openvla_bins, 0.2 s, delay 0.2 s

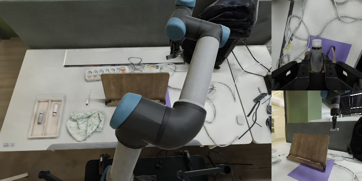R 208 -203 856, 4 53 85, 30 80 -51, 21. Camera 1021, 0 -41 -91

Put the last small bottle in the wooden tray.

74 133 126 131 118 110 0
